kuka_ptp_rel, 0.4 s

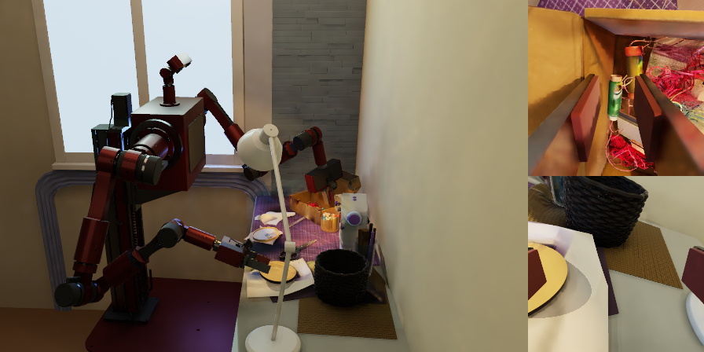R joints 80 -64 -74 -136 23 59 -8, 392 -432 104, 94 -2 -35, 10 -95 30, 92. L joints -133 -110 129 -79 -1 117 2, 591 153 77, 23 8 -97, -68 -69 -22, 23. Camera 526 -1711 852, -10 93 -34, 99 11 0

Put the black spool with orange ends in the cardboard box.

R: PTP_REL {A1 -0.16, A2 -0.95, A3 0.61, A4 0.00, A5 0.46, A6 0.00, A7 -1.19}
L: PTP_REL {A1 -0.18, A2 0.49, A3 -0.36, A4 -4.49, A5 0.12, A6 3.09, A7 -0.05}
L: GRIP(21.3)
